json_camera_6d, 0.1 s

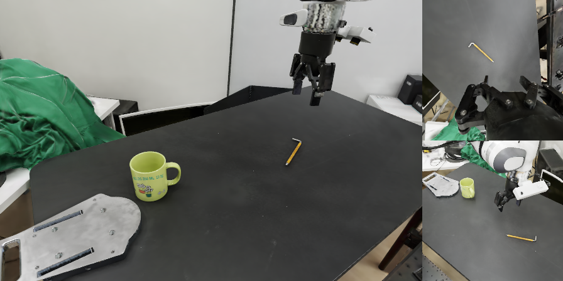R 238 -102 657, -3 89 46, 19 46 -87, 87. Camera 492, 3 -83 -56
{"arm": {"position": [0.238, -0.102, 0.657], "rotation": [0.982, -0.063, 0.181, 0.189, 0.456, -0.870], "gripper": 0.087}}

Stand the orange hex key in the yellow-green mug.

{"arm": {"position": [0.244, -0.077, 0.699], "rotation": [0.871, -0.235, 0.431, 0.491, 0.448, -0.747], "gripper": 0.087}}
